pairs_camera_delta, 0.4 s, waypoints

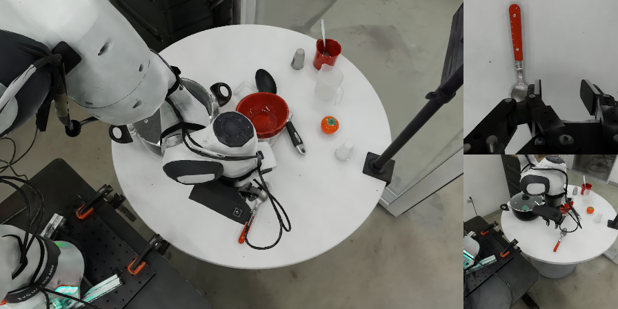R 9 101 883, 2 44 90, -89 -40 21, 47. Camera 956, 0 -45 -89

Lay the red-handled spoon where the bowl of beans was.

position x=+45 y=+55 z=+18 rotation rx=-0.7 ry=-1.6 rz=-1.5
